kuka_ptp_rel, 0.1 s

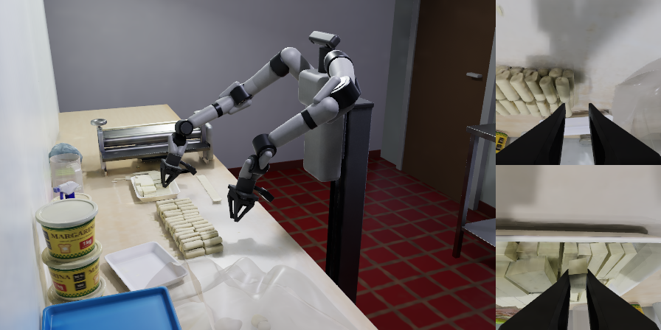R joints -43 30 -43 -58 -112 -45 -10, 567 -257 40, 40 5 -92, -5 100 3, 16. L joints -67 60 -85 -90 -66 -29 -29, 448 291 119, 34 5 -94, -12 99 0, 26. Camera 927 1694 837, -33 -88 -34, -94 35 0

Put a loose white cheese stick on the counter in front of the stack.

R: PTP_REL {A1 -0.68, A2 1.84, A3 -0.68, A4 -2.73, A5 2.77, A6 -0.71, A7 -1.79}
R: GRIP(10.5)
L: GRIP(27.1)
